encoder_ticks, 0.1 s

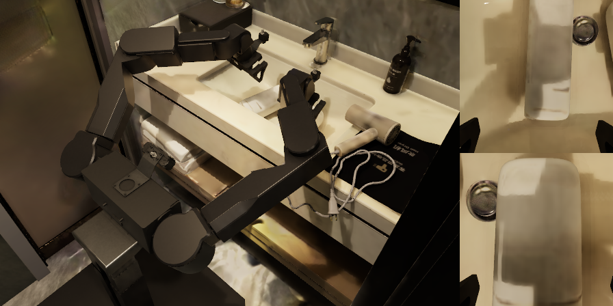R joints -113 17 105 -66 -112 -42 70, 731 -107 -43, 37 3 -93, 7 -100 -1, 99. L joints 123 -16 -105 70 114 44 -78, 686 88 44, 37 -3 -93, -12 -99 -2, 89. Torso joints 260. Base. Camera -163 -591 760, 52 47 -71, 67 -74 0
766,2243,3245,1292,771,1565,2839,99,3447,1865,850,2843,3344,2549,1162,89,260,0,0,2048

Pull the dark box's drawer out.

759,2241,3245,1301,771,1571,2855,100,3474,1861,813,2842,3328,2473,1158,90,260,0,0,2048
